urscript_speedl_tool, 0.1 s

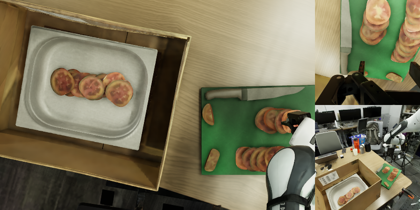R 245 1072 -208, -24 97 -2, 16 2 -99, 68. Camera 1256, -6 99 -12, 100 6 0

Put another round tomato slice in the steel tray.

speedl(in_tool([0.112, 0.038, 0.168, -0.01, -0.04, 0.01]), a=5)
rq_move(46)
